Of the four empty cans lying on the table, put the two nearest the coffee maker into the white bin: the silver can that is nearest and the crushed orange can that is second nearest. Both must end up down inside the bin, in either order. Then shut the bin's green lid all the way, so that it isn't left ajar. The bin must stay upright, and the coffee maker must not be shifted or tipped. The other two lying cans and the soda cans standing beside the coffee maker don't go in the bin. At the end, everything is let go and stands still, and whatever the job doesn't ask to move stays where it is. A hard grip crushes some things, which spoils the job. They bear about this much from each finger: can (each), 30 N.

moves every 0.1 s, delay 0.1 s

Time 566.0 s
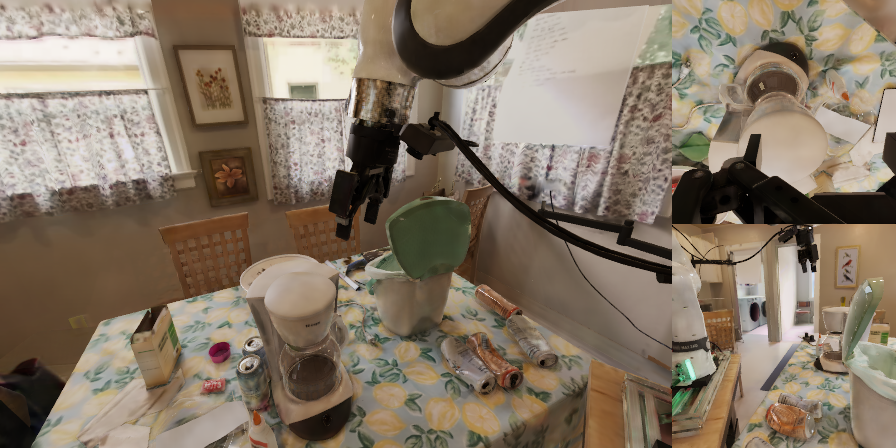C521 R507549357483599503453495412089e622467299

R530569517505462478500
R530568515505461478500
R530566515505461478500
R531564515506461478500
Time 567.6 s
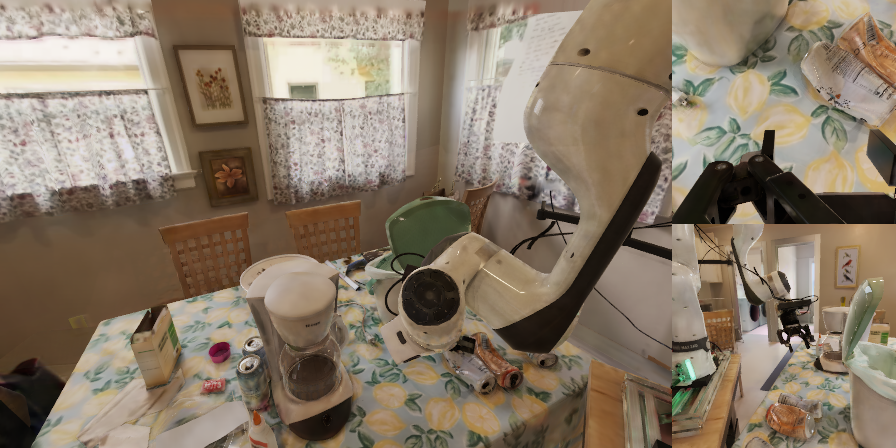C521 R552622373523576561592503461070e595473317

R550539499509464488500
R551535499509464488500
R552531501511464488500
R547524501510468490500
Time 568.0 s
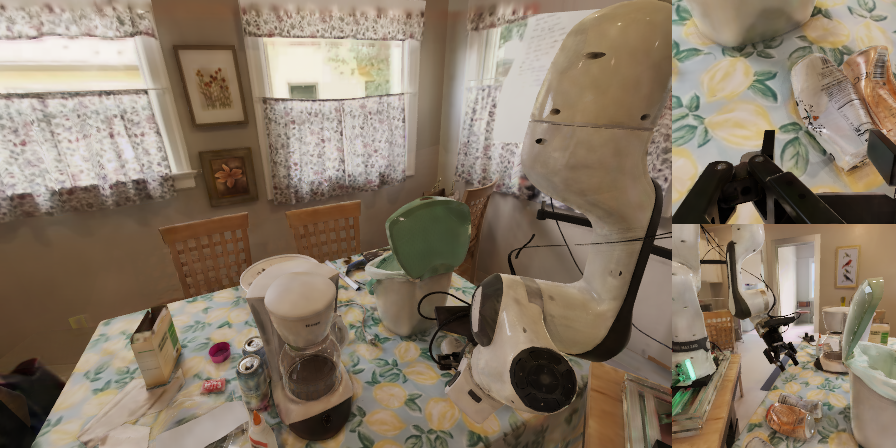C521 R568634373506567574600491501070e589477323

R540520500509472491500
R524512500506482495500
R512505500503491498500
R502500502502496501500
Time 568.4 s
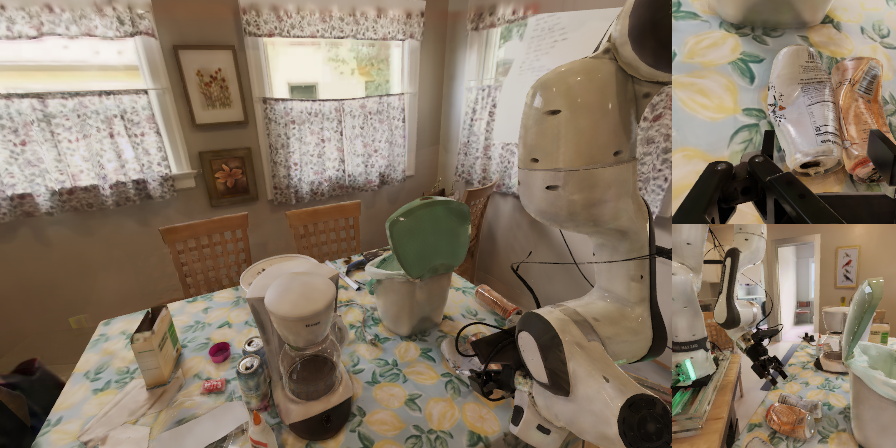C521 R578640372494563578596481522070e584481328

R498496503502498502500
R498495504502499502500
R499495503
R500496502
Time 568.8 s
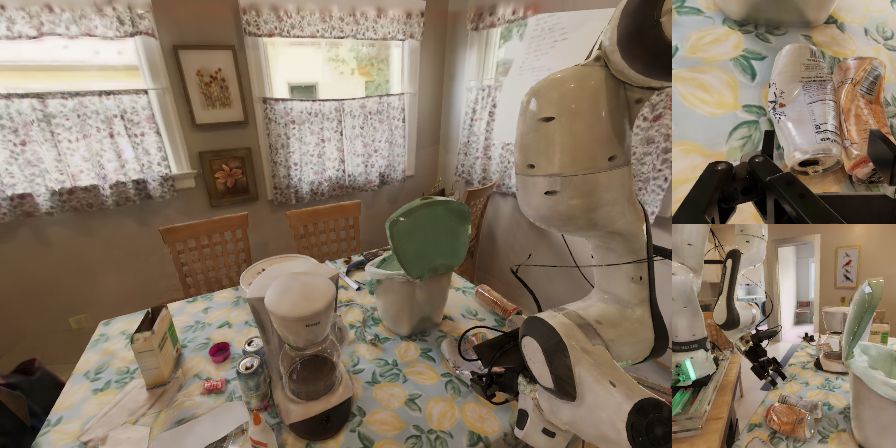C521 R578640372493562578595482524070e583482328

R501497501
R501497500
R500498499
R499498499
